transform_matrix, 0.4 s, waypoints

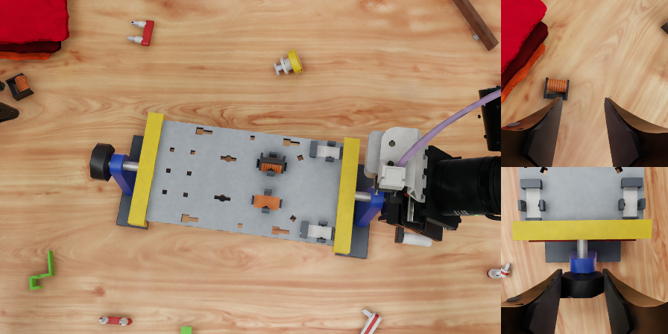R 269 -161 116, 10 70 -71, 99 -13 1, 44. L 420 343 58, 40 -73 -55, -82 -55 12, 46. Camera 148 -1 755, 24 0 -97, 0 -100 0
right matrix: 0.085 0.991 0.102 0.269 0.701 -0.132 0.701 -0.161 0.709 0.012 -0.706 0.116; gripper: 0.044
left matrix: 0.394 -0.825 0.405 0.420 -0.408 -0.552 -0.727 0.343 0.824 0.121 -0.554 0.058; gripper: 0.046

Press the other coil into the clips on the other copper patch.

right matrix: 0.088 0.991 0.102 0.269 0.699 -0.134 0.702 -0.161 0.710 0.009 -0.705 0.116; gripper: 0.000
left matrix: 0.222 -0.869 0.442 0.438 -0.358 -0.494 -0.792 0.359 0.907 0.018 -0.421 0.062
